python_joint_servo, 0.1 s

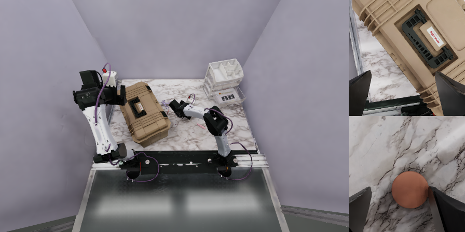R joints 44 122 85 -37 48 73, 390 -73 33, 64 -41 -65, -58 -81 -6, 77. L joints 17 80 118 -85 19 19, 269 339 371, 70 -12 -71, -17 -99 0, 86. Camera -173 42 953, 49 -2 -87, -2 -100 1
right.servo_j([0.766, 2.121, 1.482, -0.642, 0.845, 1.274])
right.gripper.move(0.077)
left.servo_j([0.291, 1.398, 2.062, -1.491, 0.333, 0.329])
left.gripper.move(0.086)

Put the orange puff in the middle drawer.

right.servo_j([0.768, 2.154, 1.426, -0.598, 0.838, 1.271])
left.gripper.move(0.087)
